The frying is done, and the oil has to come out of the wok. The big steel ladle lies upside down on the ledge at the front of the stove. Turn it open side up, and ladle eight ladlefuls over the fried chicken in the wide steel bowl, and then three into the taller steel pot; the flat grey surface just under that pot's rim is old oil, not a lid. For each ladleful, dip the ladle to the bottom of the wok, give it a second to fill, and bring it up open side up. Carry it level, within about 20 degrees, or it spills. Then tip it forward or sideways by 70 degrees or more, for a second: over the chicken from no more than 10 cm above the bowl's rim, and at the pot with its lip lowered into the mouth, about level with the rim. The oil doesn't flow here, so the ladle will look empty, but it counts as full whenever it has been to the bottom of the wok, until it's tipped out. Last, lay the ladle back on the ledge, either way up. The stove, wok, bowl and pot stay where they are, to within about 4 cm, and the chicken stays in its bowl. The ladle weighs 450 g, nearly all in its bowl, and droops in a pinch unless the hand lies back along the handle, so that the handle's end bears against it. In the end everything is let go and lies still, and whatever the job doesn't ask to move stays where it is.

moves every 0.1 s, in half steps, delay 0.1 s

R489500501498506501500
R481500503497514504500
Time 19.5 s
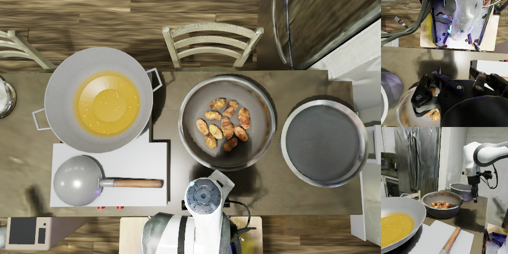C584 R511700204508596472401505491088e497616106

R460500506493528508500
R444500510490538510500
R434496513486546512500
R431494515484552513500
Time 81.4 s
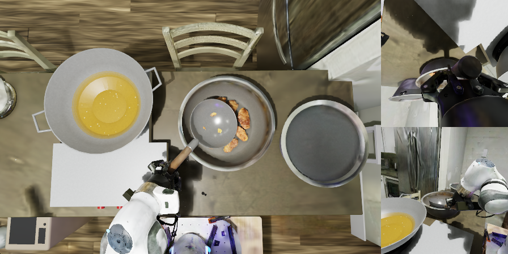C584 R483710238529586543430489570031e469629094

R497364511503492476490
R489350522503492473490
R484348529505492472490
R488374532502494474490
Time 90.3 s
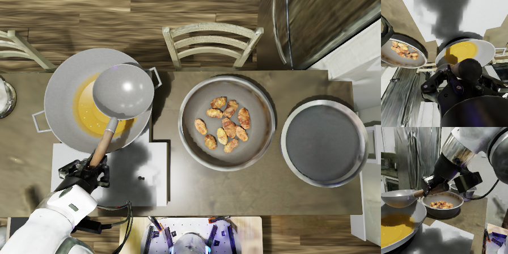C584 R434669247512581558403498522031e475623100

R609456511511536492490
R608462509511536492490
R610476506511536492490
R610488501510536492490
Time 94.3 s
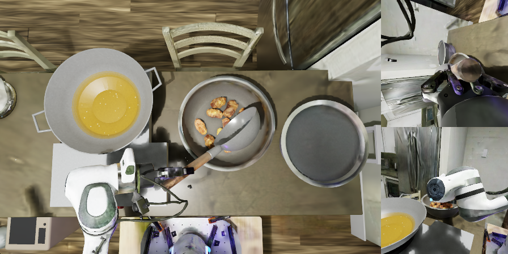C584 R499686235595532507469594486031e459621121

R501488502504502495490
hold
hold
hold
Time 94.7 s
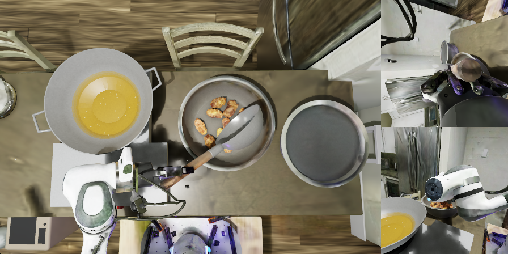C584 R499684236595530506471595488031e458622121

hold
hold
R489494506506496506490
R475488513510492510490
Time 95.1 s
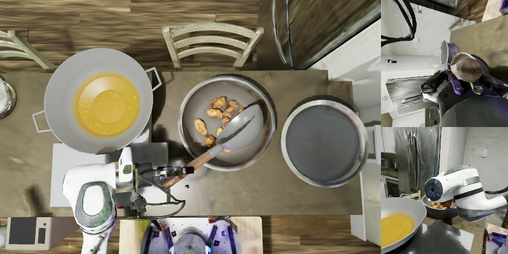C584 R499684236595530507471595489031e458622121

R456472524520486519490
R439460531525480529490
R430438530531478535490
R427422524534476541490
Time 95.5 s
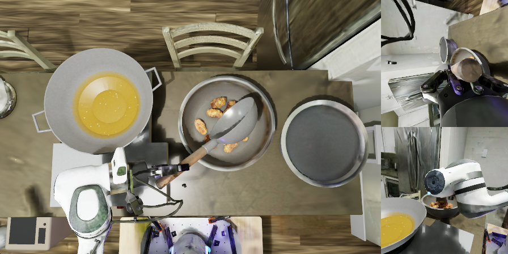C584 R493679240592537515463593496031e460622117

R426414520533476543490
R427412517534476545490
R421430518531476544490
R415446519530476545490
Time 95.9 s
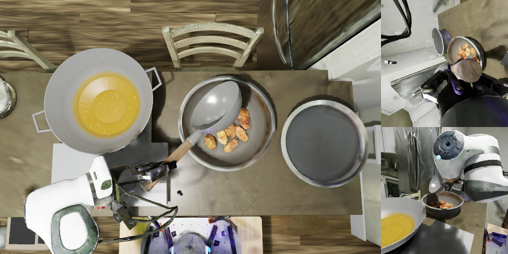C584 R483666242581550530446584509031e464623108

R407466522527476545490
R403476523527476545490
R399486524527478545490
R396492523527478545490
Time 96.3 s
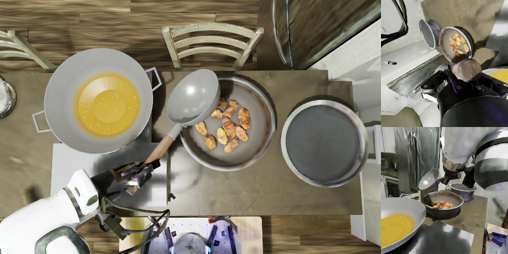C584 R470662244568559543430571513031e467624102

R394498519524480544490
R394504515524480544490
R395514512524480544490
R397524508524480544490
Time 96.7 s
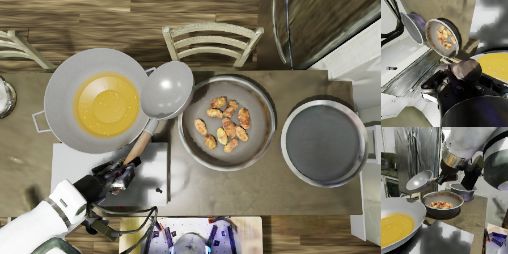C584 R455663246553565554418556514031e470625100

R404530505522482540490
R407534501518484540490
R406534499516484541490
R406532499513484541490
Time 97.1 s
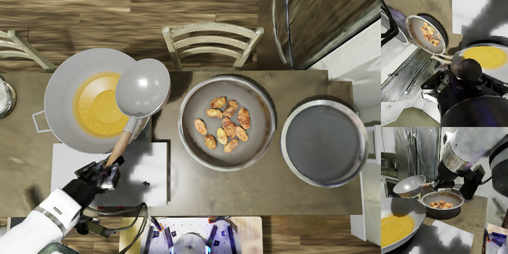C584 R441669246537569562408538512031e472625098

R405530497510486543490
R402530497506486545490
R402536497501486547490
R402542497496486548490
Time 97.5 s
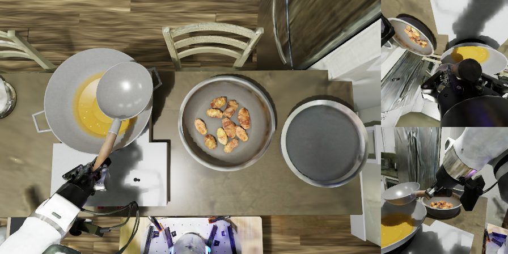C584 R429675244523573564403522509031e474624098

R412552498491484546490
R422554499489484542490
R439544501491486537490
R455538506489486529490
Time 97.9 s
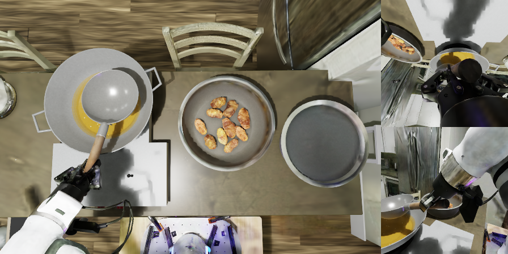C584 R421683242511579560401510504031e477621102

R468532508489484522490
R474528510490484519490
R476522511491484516490
R478516510494484515490
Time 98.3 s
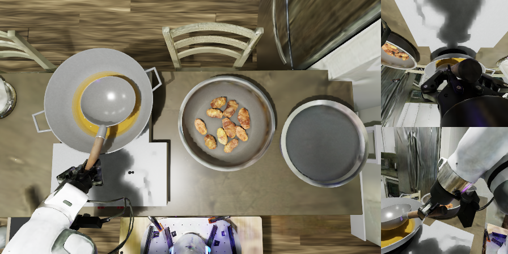C584 R419689242506584555400507500031e479618106

R477506508497486515490
R477504508499488514490
R477504508499490514490
R478506510499490514490
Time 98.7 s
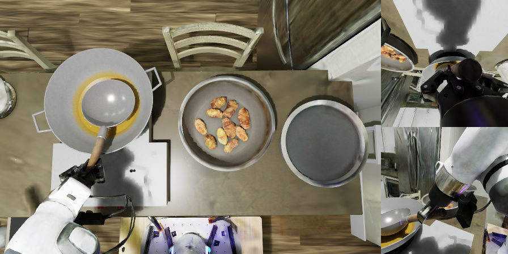C584 R419692243504585552400506498031e480617109

R477512508498490513490
R479512507498490513490
R479510507498490513490
R481510506498490513490
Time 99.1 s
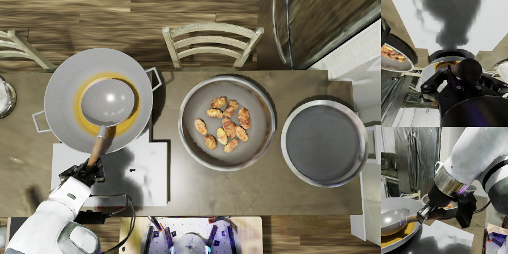C584 R419692243504585552400506498031e480617109

R481510506498490513490
R481510506498490513490
R480510504498492513490
R481510503498492513490
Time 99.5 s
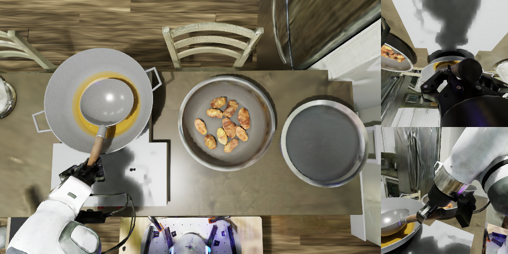C584 R418692244501585552400504496031e480616110

R484508500498494508490
R489506497498496505490
R494504497
R496502497
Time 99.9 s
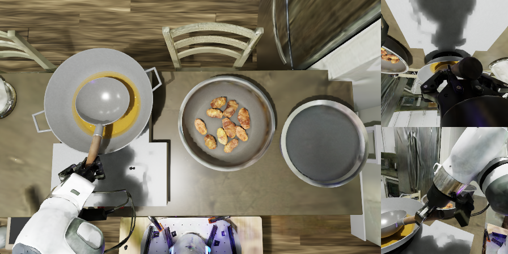C584 R416693244496586551400500493031e481616112

hold
hold
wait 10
R502472499504504500490
R502448499506508499490
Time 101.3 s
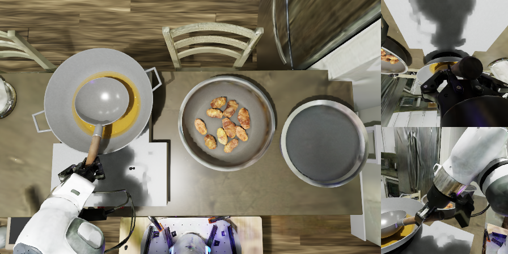C584 R416693244496586551400500493031e481616111

R510406501513520499490
R521372505518530499490
R547364511521536497490
R570368519525540495490
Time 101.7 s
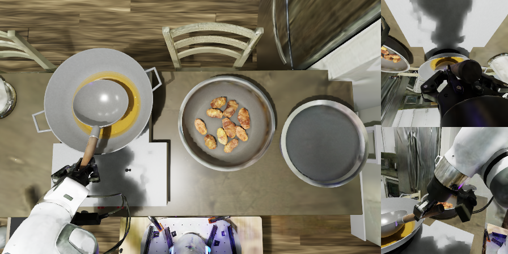C584 R416681244499583555400498502031e480618107

R591388525526540493490
R606408526525540491490
R615422526519540489490
R621430525516540491490
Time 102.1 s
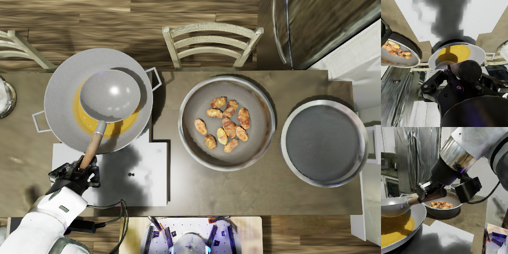C584 R425672246507579561401498515031e478621101

R622434522514538492490
R624442518511538492490
R627452515511538492490
R624460509510536492490
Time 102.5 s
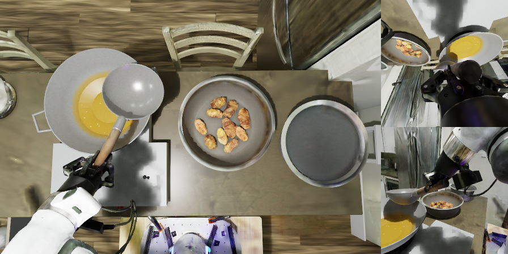C584 R439667249517578560404498529031e475623099

R625474504510538492490
R632492498507540492490
R629498498509538491490
R626510492508538489490
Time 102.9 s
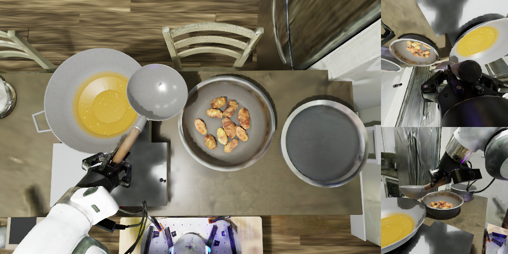C584 R453668250524578558409498541031e473625098

R622520490507538487490
R617522488507538487490
R604530486506534483490
R593538487505530479490
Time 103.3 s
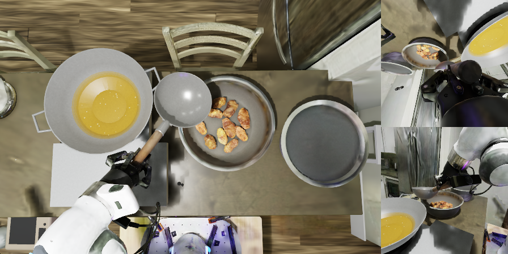C584 R466676249533579552416500554031e470626097

R583544489505528477490
R582544487500522470490
R585542485492518465490
R585534485491516464490
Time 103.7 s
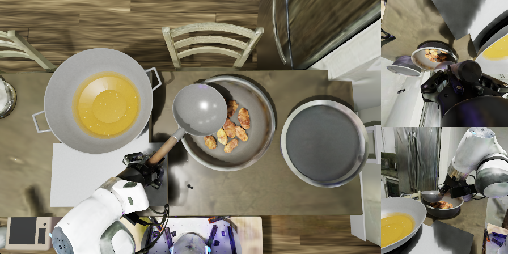C584 R475688246544578544421511560030e466627098

R585514481482510460490
R583498477472504458490
R579480477467498457490
R574470477463494458490
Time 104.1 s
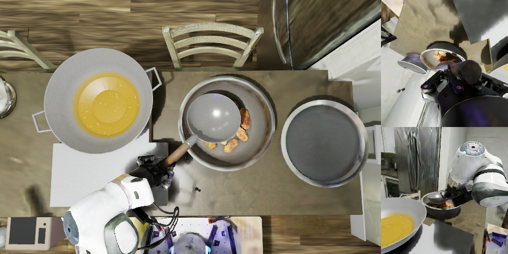C584 R485694241557575533424534555030e463627101

R566460482463492457490
R559454488460490456490
R552450492462490455490
R547450495462492455490
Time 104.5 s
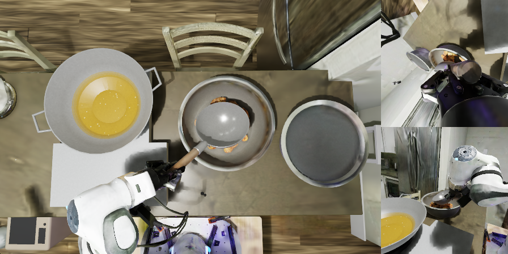C584 R491694238566571524427554542030e463625104

R545448498462492452490
R541446500462492452490
R538444502464492451490
R536444503464492451490
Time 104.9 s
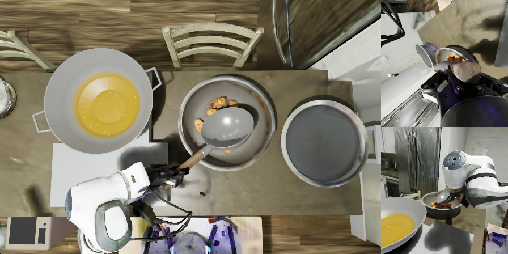C584 R494693236577562516436573522030e462623109

R532444505466492450490e493484550
R531444506465492449490
R526444506467492448490
R524444507468490447490
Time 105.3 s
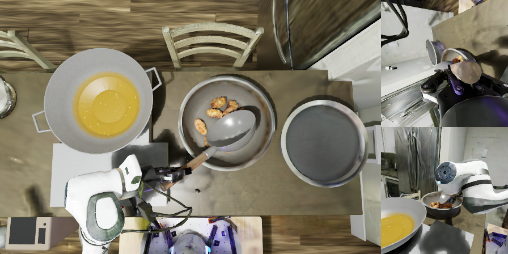C584 R496691235586549512451587501030e462622115

R521444509474492453490
R521442509480494456490
R518442508491500466490
R518444508497502474490
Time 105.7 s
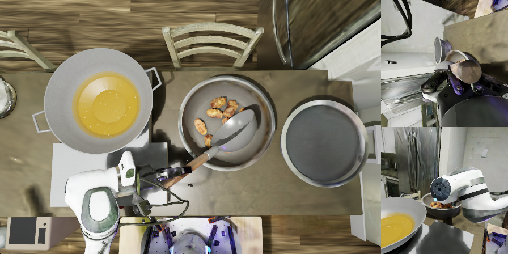C584 R497691235592537512465592484030e461621119

R518444508503504480490
R517444506506506481490
R517444506506506483490
R517444506506506483490
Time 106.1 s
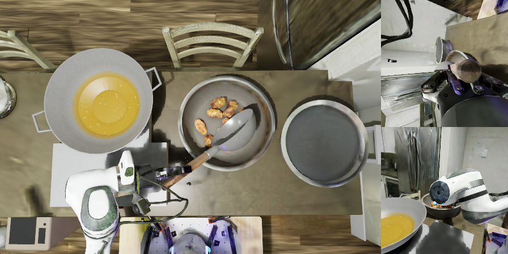C584 R498689236593534511468593484030e461621120

R515452506507506484490
R509468504506504490490
R504484500503502494490
R502496499
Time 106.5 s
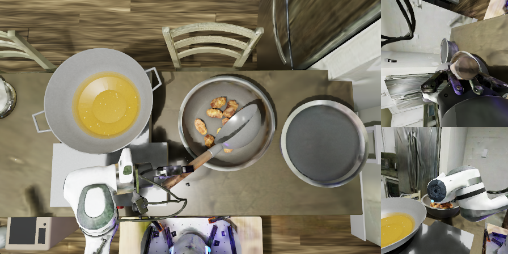C584 R499684237595529510473595486031e460621120

hold
hold
hold
hold
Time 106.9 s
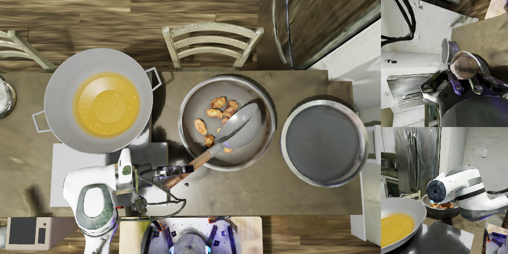C584 R499684237595529510473595486031e460621120

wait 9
R488494507508498507490
R475488513515496515490
R458476523523492526490
R441466530529488536490
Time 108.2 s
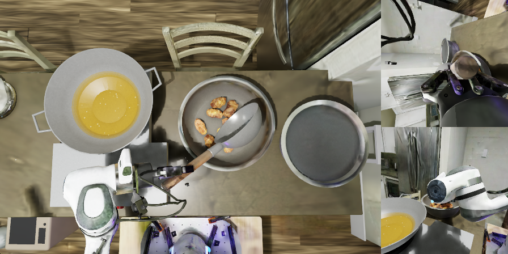C584 R498683238594531512470595491031e461621119

R435452527535488543490
R436442521537488546490
R441428514537488546490
R447418511538488548490
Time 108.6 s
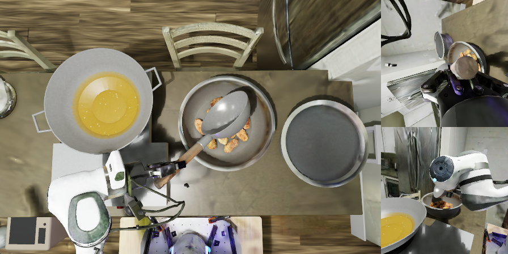C584 R490677242586546523452588504031e464621113

R448414510538488548490
R448412510536488549490
R445422512536488549490
R442432516536488549490
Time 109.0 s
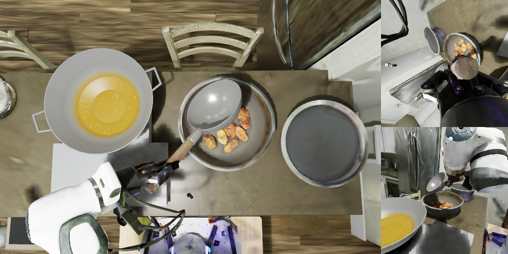C584 R485664243574558534434573518031e468624104

R433448519534488550490
R427462522535488551490
R415472524535488551490
R409478525536488553490
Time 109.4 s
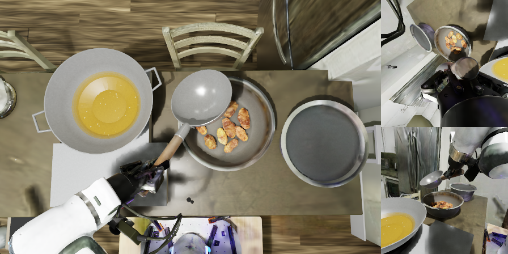C584 R477658244559566546420553526030e471625098

R401486523536490553490
R398490522536488553490
R392492520535488551490
R393494518535488551490
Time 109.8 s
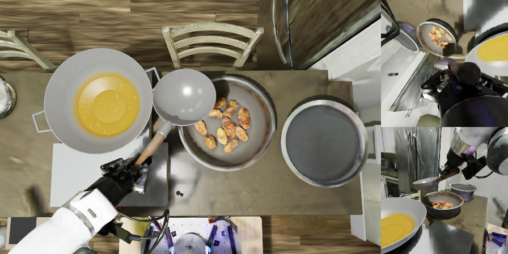C584 R462658247540570559408526531030e474626095

R392498511530486545490
R392502507527484540490
R395502505523482533490
R395510500516480525490
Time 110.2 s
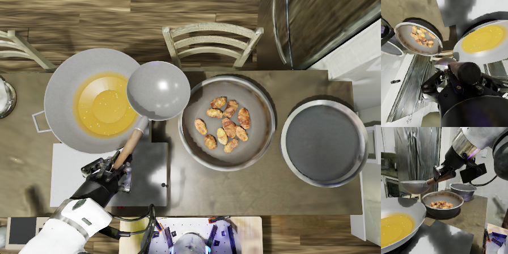C584 R449660248526569567404509528030e476627093

R395514496512476518490
R397516495508476514490
R398524492502472512490
R398530492496470514490
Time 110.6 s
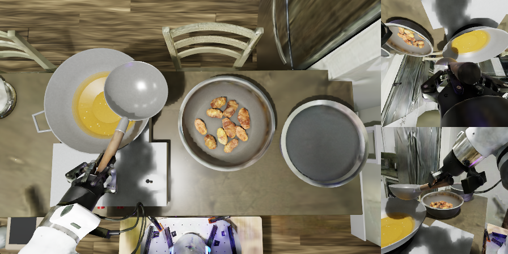C584 R437665246518568571402506520030e477627092

R400534493494468515490
R409548496492468514490
R418560497489468513490
R428564498488468511490
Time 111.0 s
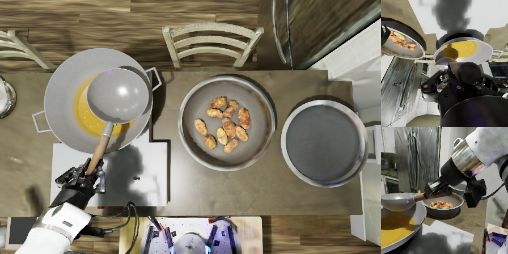C584 R426673243509572569400505508030e480624095

R446572502488468511490
R459574504488468511490
R469572506488470511490
R476548506492476511490
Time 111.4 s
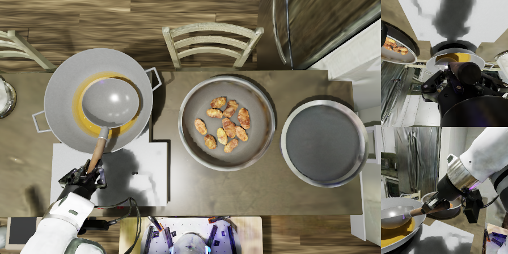C584 R422688242501578563400505495030e482620101

R477536508495482512490
R481536506494484510490
R480540502492486511490
R482540501491488509490
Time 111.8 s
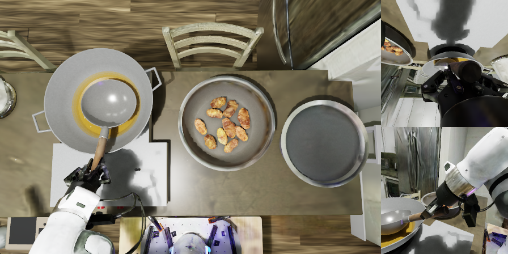C584 R422690243498578563401505491030e483619103

R482538501491490509490
R482530501492492511490
R482524501492492511490
R482520501494492510519
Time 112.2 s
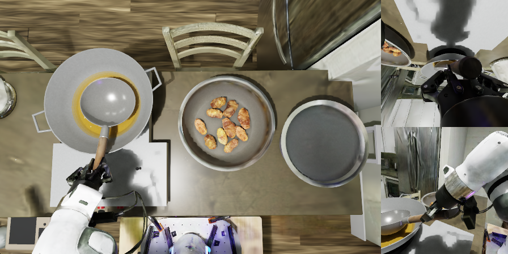C584 R422693243497579562401505490030e483618105

R482518501494494510519
R482516501494494510519
R482514501494494510512
R487512501496494509500
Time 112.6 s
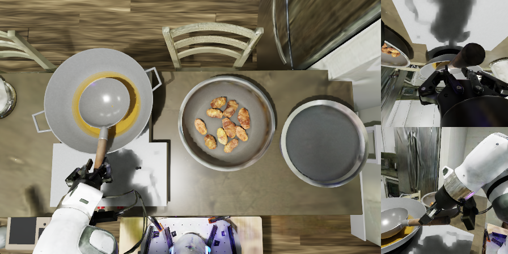C584 R420694243495580560401503488049e484617106

R493508499497496506500
R497504499
hold
hold
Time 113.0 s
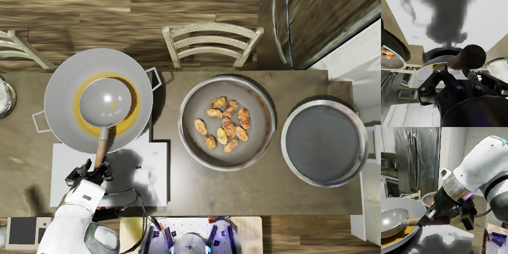C584 R419695244492580559401500486049e484617108

hold
hold
hold
R505504497497500499511
R506510494492500498511
